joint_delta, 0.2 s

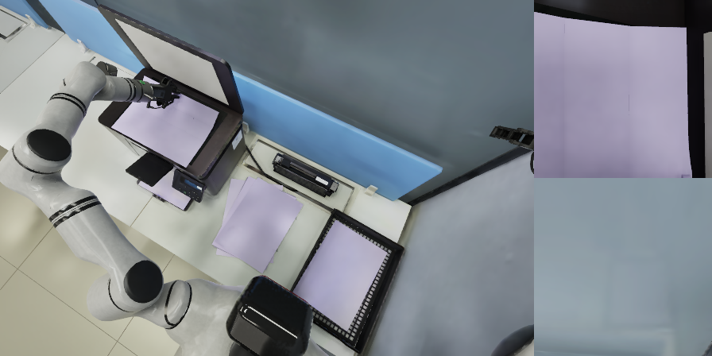R joints 122 56 -85 1 -144 -98 170, 526 -232 604, 62 9 -78, 13 -99 -1, 62. L joints -52 -32 2 -49 -177 43 145, 463 561 289, 62 1 -79, 79 0 62, 9. Camera 132 38 1003, 29 16 -94, 49 -87 0

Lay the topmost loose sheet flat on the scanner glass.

L497440503570501515495491
